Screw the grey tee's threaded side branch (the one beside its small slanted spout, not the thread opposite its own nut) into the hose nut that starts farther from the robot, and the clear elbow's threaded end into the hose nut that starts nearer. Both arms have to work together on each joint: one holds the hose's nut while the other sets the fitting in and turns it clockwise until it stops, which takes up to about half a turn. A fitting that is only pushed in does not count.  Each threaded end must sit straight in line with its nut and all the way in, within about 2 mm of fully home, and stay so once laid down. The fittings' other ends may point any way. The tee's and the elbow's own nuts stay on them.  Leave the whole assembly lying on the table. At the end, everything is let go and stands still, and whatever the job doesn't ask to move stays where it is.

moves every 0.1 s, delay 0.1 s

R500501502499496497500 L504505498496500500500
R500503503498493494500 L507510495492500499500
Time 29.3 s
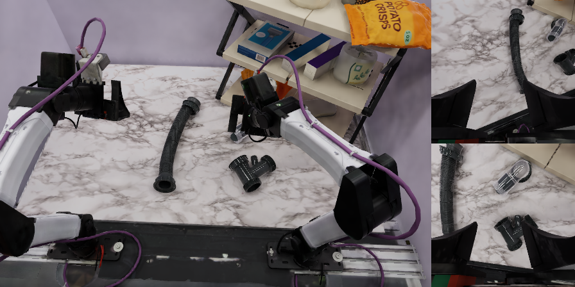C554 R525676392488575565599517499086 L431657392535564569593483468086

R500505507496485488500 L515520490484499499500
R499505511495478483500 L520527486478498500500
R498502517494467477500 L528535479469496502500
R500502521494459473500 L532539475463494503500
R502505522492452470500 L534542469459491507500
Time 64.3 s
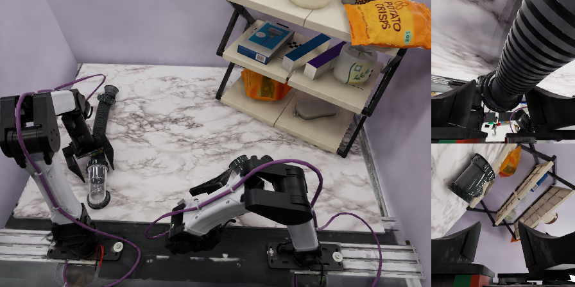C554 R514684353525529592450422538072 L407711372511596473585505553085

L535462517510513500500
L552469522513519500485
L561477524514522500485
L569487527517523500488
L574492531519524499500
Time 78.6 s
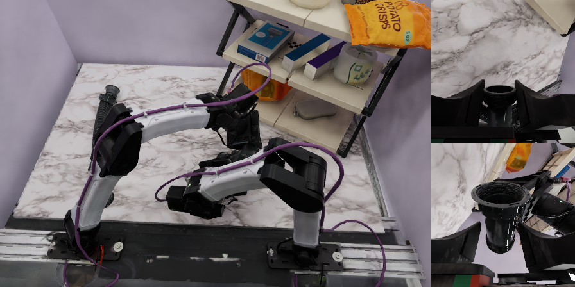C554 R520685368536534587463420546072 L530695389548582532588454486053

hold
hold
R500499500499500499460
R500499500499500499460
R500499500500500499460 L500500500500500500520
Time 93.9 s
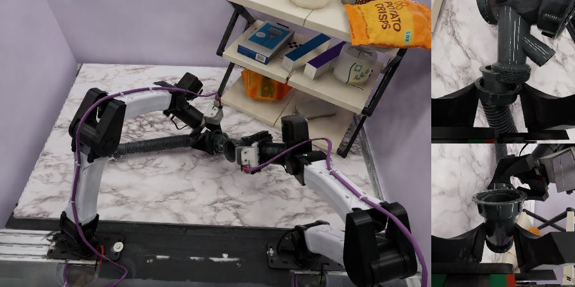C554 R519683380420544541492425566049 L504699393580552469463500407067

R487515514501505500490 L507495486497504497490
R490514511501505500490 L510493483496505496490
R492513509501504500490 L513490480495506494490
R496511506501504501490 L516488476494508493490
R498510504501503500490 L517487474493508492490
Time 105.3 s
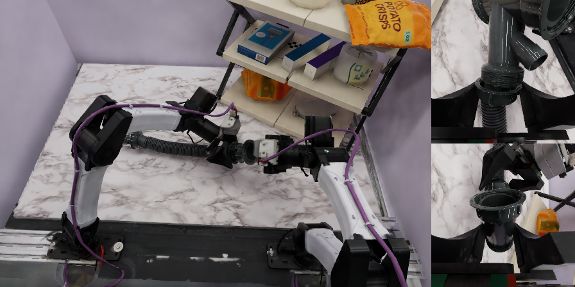C554 R533679372426552542504440580049 L518699380584544468467493406067

R502503502 L502497500
R501503501 L502496500
R500502500 L502496500
L502496500
L502496500
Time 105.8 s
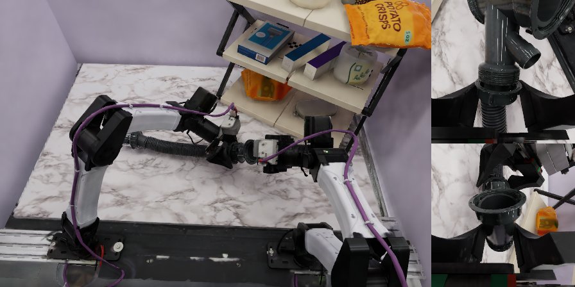C554 R534681374428553544504439579048 L518699380584544468467493406067

L502497500
R500501498 L502497500
R500501498 L502496500
R500501498 L502496500
R500501498 L502496500
R500501498 L502497500
R499501498 L502497500
R505497496 L502497500
R510494493 L502497500
R514491490500502501490 L502496501501501500490
R515486490502504503490 L501496501502501501490
R512483492505504507490 L499497502503501506490
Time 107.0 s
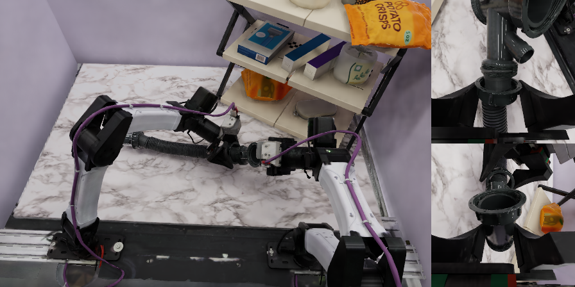C554 R537683372429555544505442581048 L519698380584543467466493406067

R509484492506503511490 L495502501504500510490
R507490492505501515490 L492505501505500514490
R505496490504500517490 L489510502507499518490
R501497491505499518490 L486514503508498521490
R497497492507498519490 L485517505508498522490
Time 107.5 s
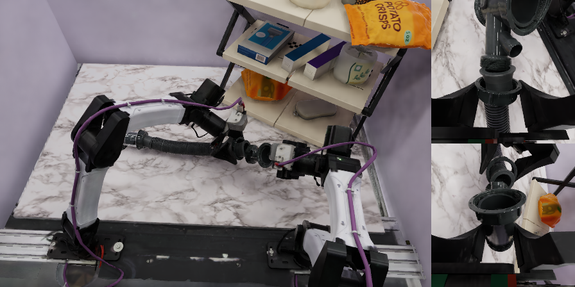C554 R544682370428546552518441578048 L521691379581548466463497407067

R495496493508498519490 L483520505507498523490
R496493496510498519490 L482523505507498524490
R496491498510499518490 L482527505506498524490
R496490499510499517490 L481532505506498525490
R496490500509498515490 L481538505504498524490
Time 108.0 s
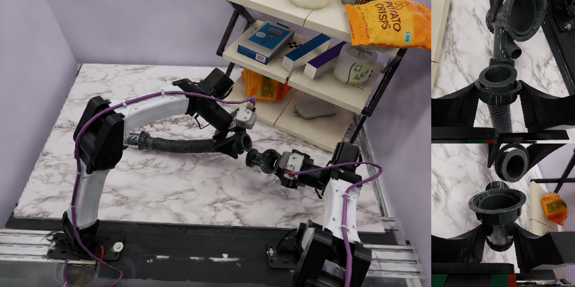C554 R544687367422531555532445577048 L522684379574561472462503407067

R497488501507499513490 L480540506502497523490
R497485502506498510490 L480540506501497520490
R497486501504498507490 L480539507500497517490
R497486500503498506490 L480538507500497515490
R498488500502499505490 L481538508499497514490
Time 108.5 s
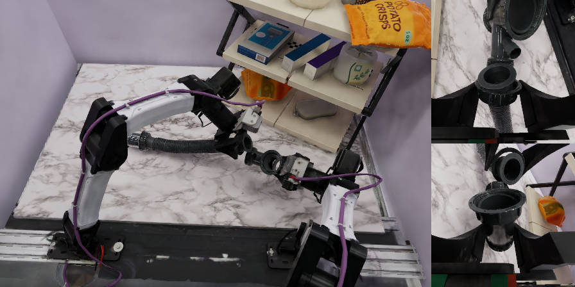C554 R544687367420521557538444574048 L522685379568568474461503408067

R499489500502499504490 L481538508499496514490
R499491500502499503490 L483535507499496513490
R498491500503498502490 L485529504499497511490
R497490500504498502490 L486524502498498510490
R498492501503498501490 L489519500498498508490
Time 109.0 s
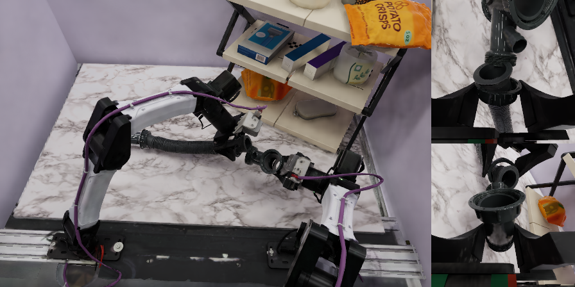C554 R544685367419518556540446574048 L520691380564573474462501407067

R501496501 L492506500500499504490
R502501501 L497494501
R502502502 L500491501
R502502501 L501490501501500497490
R502502501 L501490501501500497490
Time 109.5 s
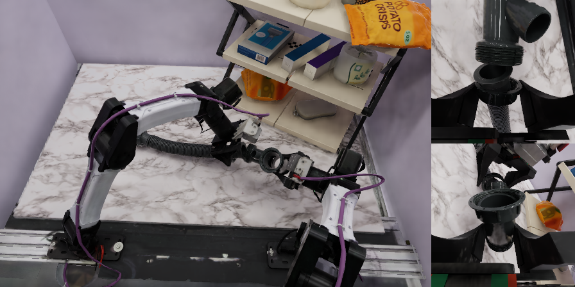C554 R543683367418515555539445573048 L517697380558577474463496407067

R502502501 L502489501501500497490
R502502501 L502489501501500497490
R502503501 L502490501501500497490
R502503501 L502491501
R502503501 L503494500
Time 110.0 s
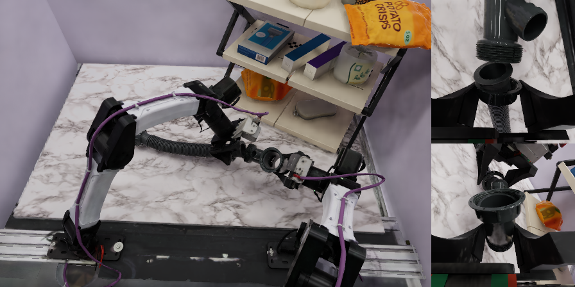C554 R543683367418515555539445574048 L516695380559577474464497407067

R501502501 L503498499
L503500498
L503500498
L503500498
L503500499
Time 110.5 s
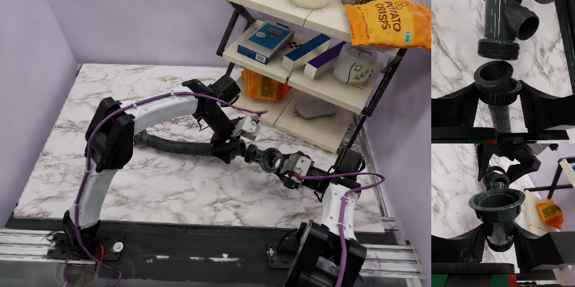C554 R544684367419517556539445574048 L516694380559577475464498407067

L503500499
L503500499
L503500499
L503500499
L503500499
L503500499
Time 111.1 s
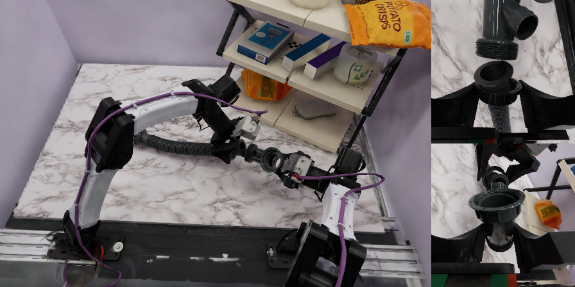C554 R544684368419517556539444573048 L516694380559576475464498407067

L502500500
hold
hold
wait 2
R497501500
R495500501501500501490
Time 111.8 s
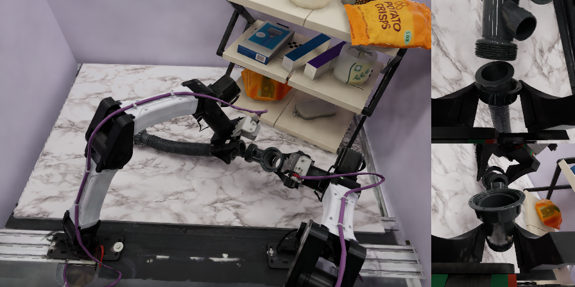C554 R544684368419517556539444573048 L516694380560576474463497407067

R491501503
R488502505501500501490
R489502508
R491500511
R494500512501504500490
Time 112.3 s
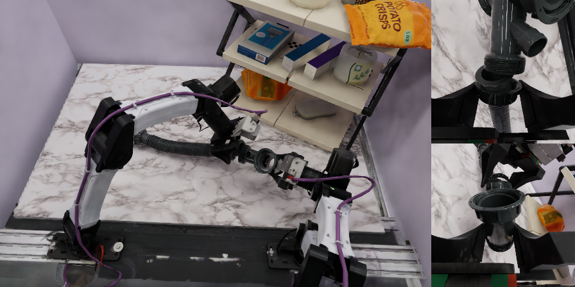C554 R539684367417515553537444574048 L517694380560576474463497407067

R494500511501504499490
R493500510502504499490
R492500510502504499490 L502501498
R494501509502504499490 L503500496
R495500508502503499490 L505500494
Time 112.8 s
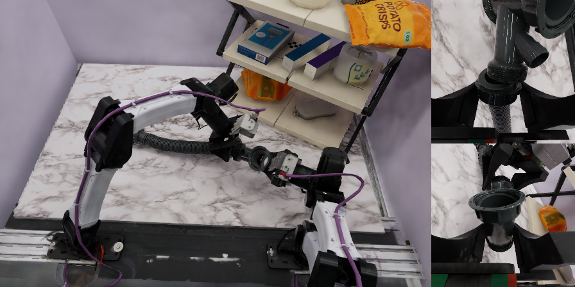C554 R535685370418515555539445574048 L515694383560577477466498406067

R497499506 L507499492
R499500505 L506499492499502498490
R500500504 L506499493
R501499504503501499490 L504499496
R501498504503501499490 L503499498
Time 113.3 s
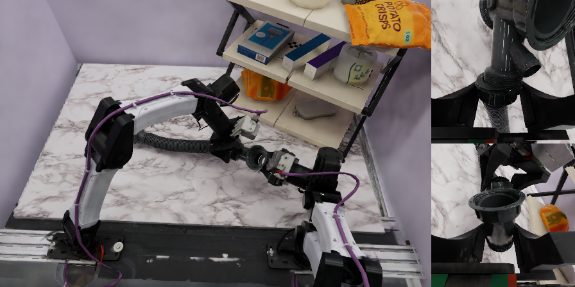C554 R534685370418516555540446574048 L516694381559577476465498406067

R501497504504501499490 L503499498
R501497504504501499490 L503499498
R501497503503501499490 L502499498
R501497503 L502499498
R501497502 L501500497
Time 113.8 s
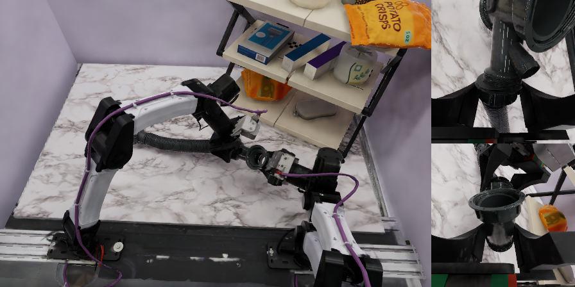C554 R534685371418515556540445573048 L516694382559577477465499406067

R500498502 L500500497
R500498501 L500500497
L499501497
L499501497
L499501497
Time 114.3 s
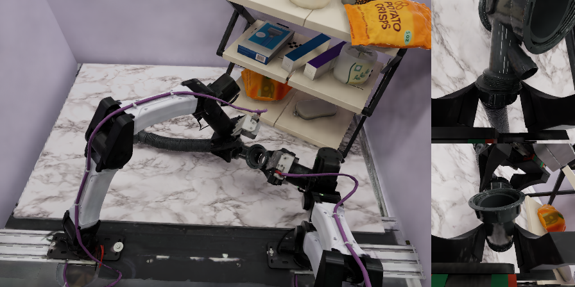C554 R534685371419515557540444572048 L517694382560576476465499407067

R501497501 L499501497
R502495502 L499501497
R500494504500499498490 L499500498498500499490
R499492505499499497490 L499500498498500497490
R496489507497498493490 L500500498496499493490
R494486508496498489490 L501498500495498489490
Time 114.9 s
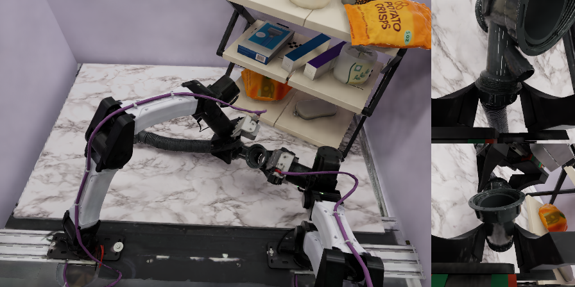C554 R534686371419517556540446574048 L517695380561575474464497407067

R493482510497497485490 L500494502494497486490
R493478511498497482490 L503490503494496483490
R493478512499496481490 L506489503494496482490
R493480511499496481490 L508489501493497481490
R493482511500496483490 L509488501494497482490
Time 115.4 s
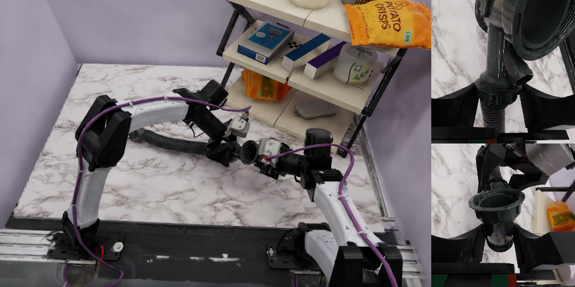C554 R531684373422539550528450582048 L516698380572562470467493406067

R492483511501496486490 L510485500494498482490
R492483511503496490490 L509482501497498486490
R492483511505496494490 L509478502499499488490
R493483510507496498490 L508476503500499491490
R493483510508496500490 L507475502501500492490
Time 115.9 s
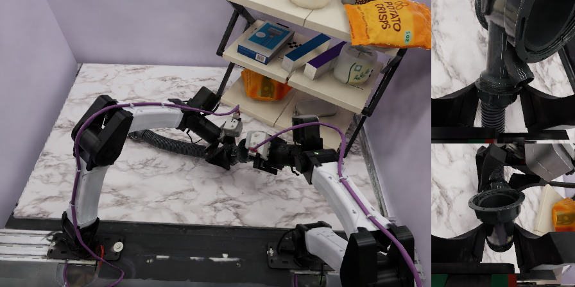C554 R529684374430555545519453586048 L516701380580551469469491405067

R493484509508496501490 L507475501501500493490
R492484509508495502490 L507475501501501493490
R492484509508495502490 L507474501501501494490
R492483509508495502490 L506474501502501494490
R492483509508495502490 L506474501502501494490
R492483509508495502490 L506474501502501494490
R492483509508495502490 L506474501502501494490
R493483509508495502490 L506474501501501494490
R492483509508495502490 L506474501502501494490
R492483508508495502490 L506474501502501494490
R492483508508495502490 L506474501502501494490
R493483509508495502490 L506474501501501494490
R493483509508496502490 L506474501502501494490
R500500500500500500490 L500500500500500500490
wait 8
R500501501502499504490 L501497500501500502490
R500503502503499507490 L501496500502501503490
R501504501506499513490 L502492500505502508490
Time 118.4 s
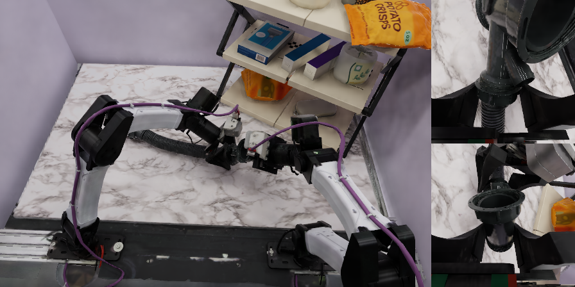C554 R529685374430556545518453586048 L516701380581550469469490405067

R500504501509499518490 L503488501508503512490
R502499499512500520490 L505484503511504515490
R502494496513500520490 L507483504514506516490
R502491494510500516490 L507483500512506513490
R500489494508499513490 L507483498510506510490
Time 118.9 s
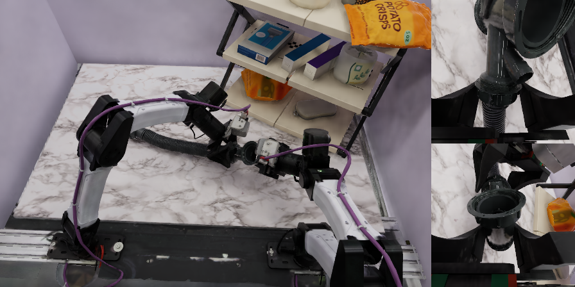C554 R532687374424537553531448580048 L516699381571564470468492406067

R497487496502497505490 L507486496505504502490
R496487498498496499490 L506491495500502496490
R496487499494495492490 L509495494496500490490
R495484500492494487490 L510494494494499485490
R495481502493493485490 L511490495493498481490
